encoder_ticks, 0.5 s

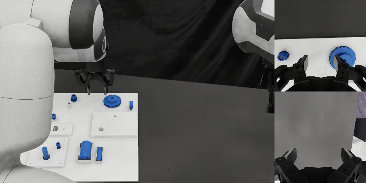R joints 0 -41 0 -152 -1 112 46, 335 -253 315, 2 -2 -100, -100 1 -2, 85. L joints -10 29 8 -116 -9 145 -45, 606 233 56, 1 -2 -100, 9 -100 2, 50. Camera -340 -7 908, 74 8 -67, 10 -99 0
2044,1581,2050,315,2039,3327,2566,85,1934,2379,2143,734,1945,3695,1536,50

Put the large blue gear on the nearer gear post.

2044,1581,2050,315,2039,3327,2566,85,1883,2373,2152,735,1965,3676,1460,50
